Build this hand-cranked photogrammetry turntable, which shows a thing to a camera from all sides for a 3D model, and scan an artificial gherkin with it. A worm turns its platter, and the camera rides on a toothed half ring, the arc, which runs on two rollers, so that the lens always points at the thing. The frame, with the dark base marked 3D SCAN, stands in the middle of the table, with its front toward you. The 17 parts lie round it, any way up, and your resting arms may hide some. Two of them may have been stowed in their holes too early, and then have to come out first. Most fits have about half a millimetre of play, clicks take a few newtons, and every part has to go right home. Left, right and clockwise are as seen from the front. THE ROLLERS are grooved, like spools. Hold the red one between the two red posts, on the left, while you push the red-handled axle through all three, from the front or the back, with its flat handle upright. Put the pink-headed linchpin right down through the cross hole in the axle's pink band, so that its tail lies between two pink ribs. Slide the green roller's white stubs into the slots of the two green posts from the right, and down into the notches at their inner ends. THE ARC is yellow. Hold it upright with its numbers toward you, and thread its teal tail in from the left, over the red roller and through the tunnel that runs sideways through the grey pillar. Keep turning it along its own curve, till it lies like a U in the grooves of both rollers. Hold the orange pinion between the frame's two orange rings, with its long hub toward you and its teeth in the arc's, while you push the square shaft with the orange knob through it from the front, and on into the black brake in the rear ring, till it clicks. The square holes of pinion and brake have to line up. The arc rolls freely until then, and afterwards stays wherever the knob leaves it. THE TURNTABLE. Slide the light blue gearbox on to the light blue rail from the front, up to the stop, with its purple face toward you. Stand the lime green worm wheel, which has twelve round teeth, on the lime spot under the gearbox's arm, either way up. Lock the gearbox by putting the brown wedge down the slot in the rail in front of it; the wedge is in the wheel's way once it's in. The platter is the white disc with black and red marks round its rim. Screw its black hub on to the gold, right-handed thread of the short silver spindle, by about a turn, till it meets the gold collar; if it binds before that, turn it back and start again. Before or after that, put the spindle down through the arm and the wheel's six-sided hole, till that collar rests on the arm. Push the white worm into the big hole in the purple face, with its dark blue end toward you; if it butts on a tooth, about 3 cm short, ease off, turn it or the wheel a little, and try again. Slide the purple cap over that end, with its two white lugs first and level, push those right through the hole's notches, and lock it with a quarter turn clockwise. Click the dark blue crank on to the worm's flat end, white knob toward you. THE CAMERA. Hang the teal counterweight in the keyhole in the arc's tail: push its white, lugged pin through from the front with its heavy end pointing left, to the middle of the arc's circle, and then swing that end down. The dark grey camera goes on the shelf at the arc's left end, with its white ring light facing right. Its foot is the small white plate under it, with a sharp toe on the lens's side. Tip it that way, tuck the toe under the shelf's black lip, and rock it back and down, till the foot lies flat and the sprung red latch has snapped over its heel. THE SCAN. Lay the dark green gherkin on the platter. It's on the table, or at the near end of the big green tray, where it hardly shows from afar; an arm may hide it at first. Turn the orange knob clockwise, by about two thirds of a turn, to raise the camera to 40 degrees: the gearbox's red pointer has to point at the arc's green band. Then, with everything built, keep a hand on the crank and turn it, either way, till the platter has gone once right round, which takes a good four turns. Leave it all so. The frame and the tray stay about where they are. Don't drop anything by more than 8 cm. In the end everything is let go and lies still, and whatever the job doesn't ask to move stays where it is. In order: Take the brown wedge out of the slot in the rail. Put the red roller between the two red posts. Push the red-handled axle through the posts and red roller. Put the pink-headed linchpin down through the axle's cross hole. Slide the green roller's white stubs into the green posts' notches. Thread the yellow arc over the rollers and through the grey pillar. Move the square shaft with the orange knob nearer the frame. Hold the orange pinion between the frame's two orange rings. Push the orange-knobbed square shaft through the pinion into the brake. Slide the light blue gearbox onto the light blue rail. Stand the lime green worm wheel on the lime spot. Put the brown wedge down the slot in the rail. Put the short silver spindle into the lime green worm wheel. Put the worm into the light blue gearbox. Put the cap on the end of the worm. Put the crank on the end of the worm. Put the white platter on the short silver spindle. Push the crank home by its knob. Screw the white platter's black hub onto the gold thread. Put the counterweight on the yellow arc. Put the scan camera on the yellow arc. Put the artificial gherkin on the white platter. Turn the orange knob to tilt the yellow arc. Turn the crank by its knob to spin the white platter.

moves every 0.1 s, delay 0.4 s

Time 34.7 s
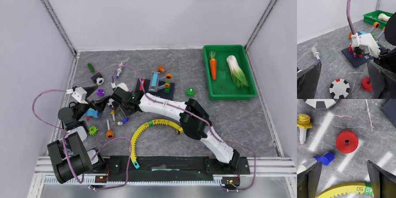C561 R466724357472586543583499556079 L440685366564486575576500435081

R494509513500497502500
R492506510500497503500
R491502507501497503500
R491502507501497504500
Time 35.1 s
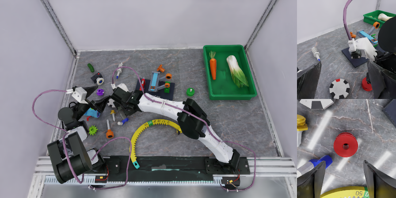C561 R466728359474587541583498556065 L440685366564486575576500435081

R492502507501498504500
R492504508501498504500
R492506508500498503500
R493506508500498503500
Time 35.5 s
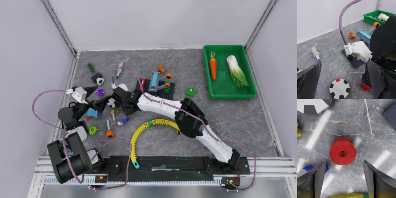C561 R465731361475588541582497557065 L440685366564486575576500435081

R494502507500498503500
R495498506500498503500
R495496505500498503500
R495496505500498503500
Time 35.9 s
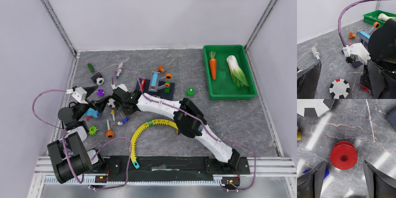C561 R464733362474587541582498557065 L440685366564486575576500435081

R496497504500498503500
R497498504
R497499503
R498499501
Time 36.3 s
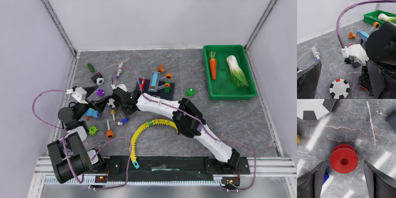C561 R464733362473587541582498557065 L440685366564486575576500435081

hold
hold
hold
hold
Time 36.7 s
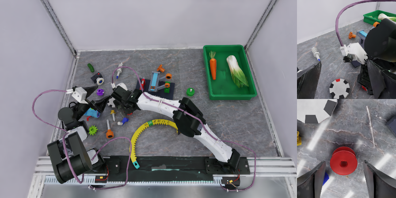C561 R463733363471587541581500558065 L440685366564486575576500435081

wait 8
R501500499500500499465
R501500499500500500465
R500499499500500500475
R500499499500500500487
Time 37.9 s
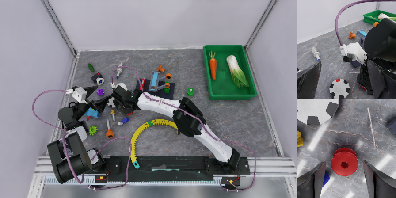C561 R463733363471587541581500558065 L440685366564486575576500435081

R500499499500500500487
R501499500500500500487
R501500500
hold
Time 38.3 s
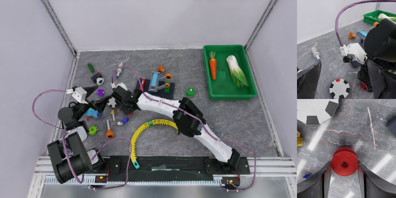C561 R463733363471587541581500558043 L440685366564486575576500435081

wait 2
R501491499
R501483499
R511473502496503501490
R522463504492506502490
R523460505492506503490
R529453509490509506490
R531452509489511509490
R528459504488510508490
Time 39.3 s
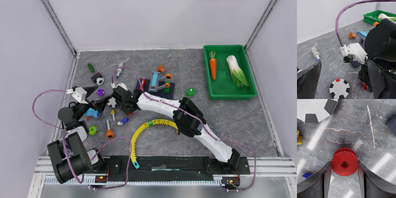C561 R465733363473588538581500558043 L440685366564486575576500435081

R532464500486512508490
R534468497484512508490
R529475494486510506490
R530473494486511507490 L513499507496505498488
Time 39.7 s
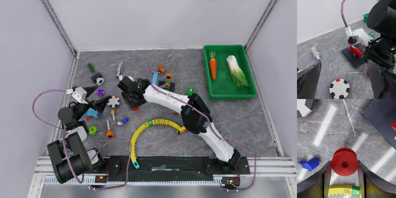C561 R475722367472590533586509550043 L440685366564486575576500435081

R529471494486512508490 L527499514492510495488
R525474491487510508490 L529498516491510495492
R527473492486511508490 L534500518488511494500
R527472491486512509490 L533503518485510495500
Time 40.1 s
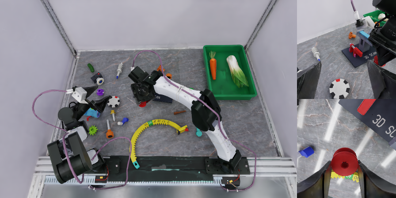C561 R484716368471592525591518538043 L440685366564486575576500435078

R524476490486511508490 L530504517486508495500
R524475489486511508490 L535505515485509496500
R523475489486511509490 L537508512484509498500
R521477488486510508490 L538507511485509498500
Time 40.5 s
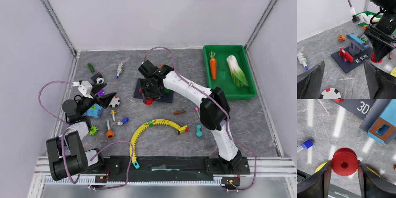C561 R493712367468593518593527526043 L451684370574488567566492425070

R522477487486511508490 L541506508486510500500
R521476487486511509490 L541509505485509501500
R520477485485511509490 L541508503485509502500
R520476485485511509490 L543507499486510503500
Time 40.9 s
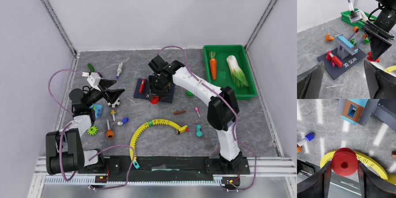C561 R501707365465593511593534512043 L463683373581493558556481420070

R518476486485511509490 L543509497486510503500
R518477484485510509490 L544510494486510504500
R517477484485510509490 L544510490486510505500
R516477483484510510490 L544509487487511506500
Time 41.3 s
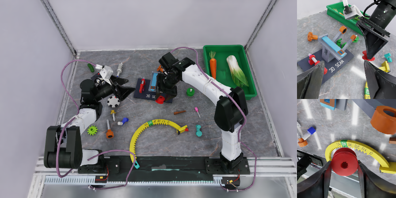C561 R508703364460591505591540498043 L476684374587500549547470417070

R515477484484510510490 L543508485488511506500
R514477483484510510490 L543509481489511507500
R513477483484510510490 L541510478489511508500
R511477483485510510490 L538508478490510508500
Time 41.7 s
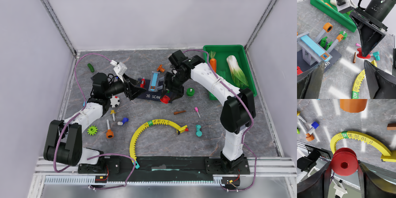C561 R514699361455589500588545484043 L490685371592509539539461417070

R507479486487507509490 L527506484493507506500
R503483489490505507490 L522507486494506506500
R499486491493502505490 L518507486495506506500
R498489492494502504490 L519504486496506505500
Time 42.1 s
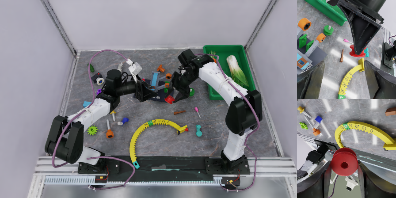C561 R519696359448585494583548470043 L503687364595517526531454417070

R499489493495501504490 L518502486497506504500
R499490494496501504490 L515502488498505503500
R499490494496501503490 L512502491498505503500
R500491495497501503490 L511501492499505503500
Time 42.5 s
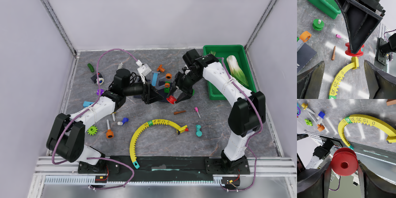C561 R520694358446584492580549465043 L509688360595524520530451418070

R500492497498501502490 L511500493499505502500
R500494499 L512500492500504502500
R500497501 L512500492500504502500
R499498502 L510500494500504501500
